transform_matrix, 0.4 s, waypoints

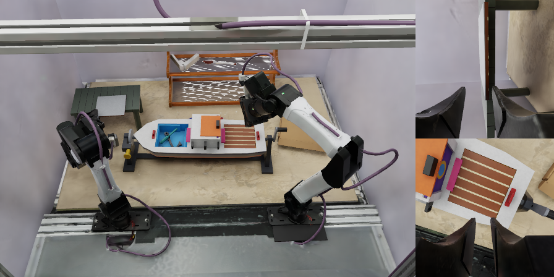R 232 -144 258, 60 23 -76, 34 -94 -2, 22. L 380 421 157, 87 -48 -8, -9 1 -100, 35. Camera -638 29 1172, 66 -2 -75, -4 -100 0
right matrix: 0.723 0.339 0.602 0.232 0.247 -0.941 0.233 -0.144 0.645 -0.020 -0.764 0.258; gripper: 0.022
left matrix: -0.481 -0.089 0.872 0.380 -0.876 0.008 -0.482 0.421 0.036 -0.996 -0.082 0.157; gripper: 0.035

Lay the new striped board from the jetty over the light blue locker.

right matrix: 0.723 0.339 0.601 0.231 0.247 -0.940 0.233 -0.144 0.645 -0.020 -0.764 0.257
left matrix: -0.473 -0.100 0.875 0.380 -0.880 -0.002 -0.475 0.423 0.049 -0.995 -0.088 0.151; gripper: 0.036
